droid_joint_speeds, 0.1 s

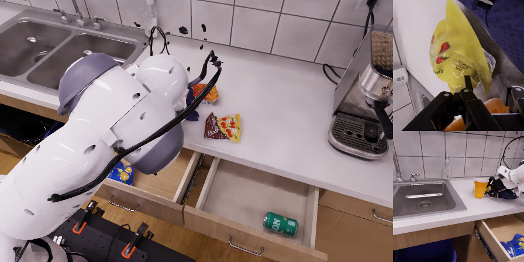R joints -48 51 51 -107 -152 172 25, 696 90 217, 73 27 -63, -64 -4 -76, 36. Camera 3 -385 942, 59 24 -77, 38 -92 0

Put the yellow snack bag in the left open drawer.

[0.00, 0.00, 0.00, 0.00, 0.00, 0.00, 0.00, 0.59]
